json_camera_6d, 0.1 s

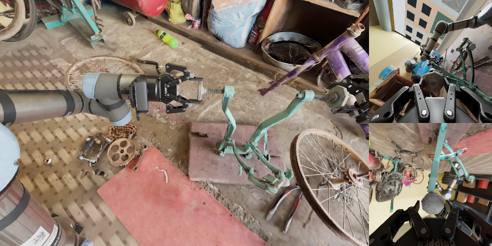R 414 -70 466, -100 -6 4, -7 91 -40, 76. L 44 -91 482, 100 5 -4, -3 91 42, 60. Camera 751, -1 -57 -82
{"right": {"position": [0.414, -0.070, 0.466], "rotation": [0.015, 0.405, 0.914, -0.070, 0.912, -0.403], "gripper": 0.076}, "left": {"position": [0.044, -0.091, 0.482], "rotation": [-0.057, 0.419, -0.906, -0.034, 0.906, 0.421], "gripper": 0.060}}

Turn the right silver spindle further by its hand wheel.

{"right": {"position": [0.414, -0.070, 0.466], "rotation": [0.015, 0.407, 0.914, -0.070, 0.912, -0.405], "gripper": 0.076}, "left": {"position": [0.044, -0.092, 0.483], "rotation": [-0.068, 0.834, -0.548, 0.003, 0.550, 0.835], "gripper": 0.039}}
